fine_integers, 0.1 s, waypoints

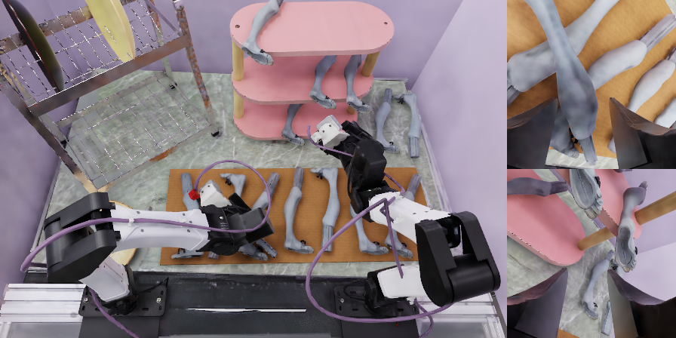R 400 -246 179, 98 15 -14, 20 -62 76, 44. L 182 20 63, 67 -5 -74, 49 -73 48, 58. Camera -184 19 944, 52 -2 -86, 0 -100 3
40007,-24587,17897,18088,10129,16950,4387,18236,2038,6288,24970,9674,9337,5815

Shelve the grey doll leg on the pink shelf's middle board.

40017,-24585,17822,18024,10023,16987,4434,18673,2061,5459,25130,9780,9349,5920
